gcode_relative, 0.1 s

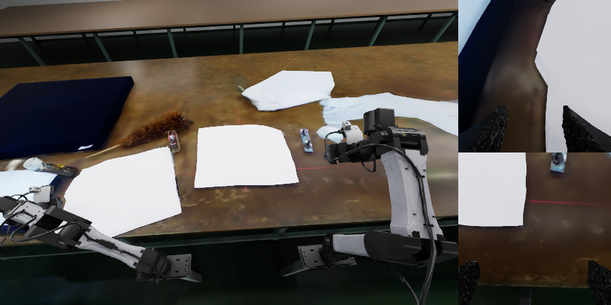R 280 -368 316, 47 2 -88, 1 -100 -2, 94. L 290 894 62, 58 33 -75, 25 -94 -22, 51. Camera -97 47 857, 62 -1 -78, -6 -100 -3

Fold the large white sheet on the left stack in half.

T2 G91 G1 X-0.8 Y0.2 Z-2.8 A-0.6 B-0.3 C0.0 S49.9
